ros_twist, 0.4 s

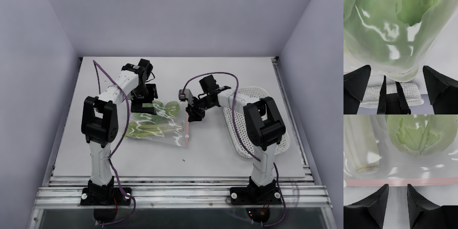R 359 -49 40, 1 70 -71, 99 -11 -9, 30. L 391 118 99, 5 -10 -99, 100 -3 5, 84. Camera -165 38 972, 50 0 -87, 0 -100 0

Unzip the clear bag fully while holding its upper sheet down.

right_twist: {linear: {x: -0.075, y: 0.006, z: 0.065}, angular: {x: 0.00, y: -0.09, z: -0.03}}
right_gripper: {position: 0.030}
left_twist: {linear: {x: 0.001, y: 0.000, z: 0.000}, angular: {x: 0.00, y: 0.00, z: 0.00}}
left_gripper: {position: 0.084}
